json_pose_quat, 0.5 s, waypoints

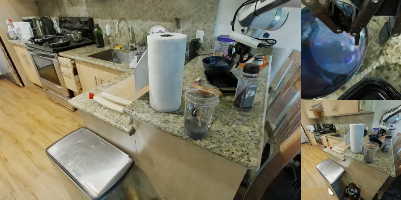R 683 -321 65, 23 3 -97, -97 -9 -23, 36. Camera 259 585 378, 69 -50 -52, -60 -80 -2
{"arm": {"position": [0.683, -0.321, 0.065], "rotation": [0.089, -0.733, 0.670, -0.077], "gripper": 0.036}}

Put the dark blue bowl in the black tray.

{"arm": {"position": [0.692, -0.321, 0.049], "rotation": [0.093, -0.731, 0.670, -0.089], "gripper": 0.035}}
